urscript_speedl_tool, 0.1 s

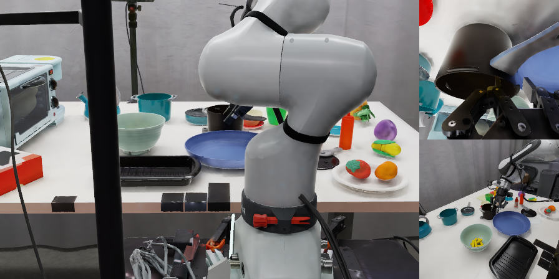R 53 408 1446, -62 78 -5, 14 5 -99, 39. Camera 480, 0 31 95, 100 0 0

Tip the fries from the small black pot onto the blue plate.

speedl(in_tool([0.000, 0.000, 0.000, 0.00, 0.00, 0.00]), a=5)
rq_move(140)
